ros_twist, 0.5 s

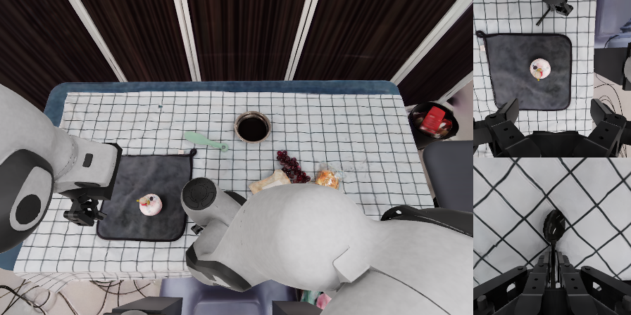R 325 53 22, 1 1 -100, -74 67 0, 8. L 325 252 309, -2 0 -100, -100 1 2, 85. Camera 191 -25 842, 39 1 -92, 3 -100 1

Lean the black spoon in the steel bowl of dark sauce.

right_twist: {linear: {x: 0.083, y: -0.027, z: 0.159}, angular: {x: 0.00, y: -0.01, z: 0.00}}
right_gripper: {position: 0.000}
left_twist: {linear: {x: 0.000, y: 0.000, z: 0.000}, angular: {x: 0.00, y: 0.00, z: 0.00}}
left_gripper: {position: 0.085}
